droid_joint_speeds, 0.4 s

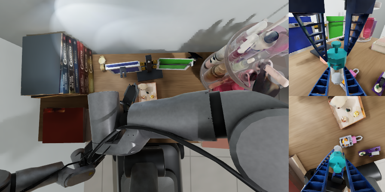R joints -101 -21 98 -91 90 -64 -153, 286 57 132, 1 0 -100, -38 -93 -1, 35. L joints -30 50 -101 -94 -102 58 -54, 283 59 87, 70 -70 -12, -70 -71 1, 26. Camera 319 -39 700, 7 4 -100, -5 -100 -5

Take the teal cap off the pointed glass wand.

[0.01, -0.01, -0.01, 0.00, 0.01, 0.00, -0.01, 0.53, 0.00, 0.01, 0.02, 0.00, -0.05, 0.00, -0.02, 1.00]
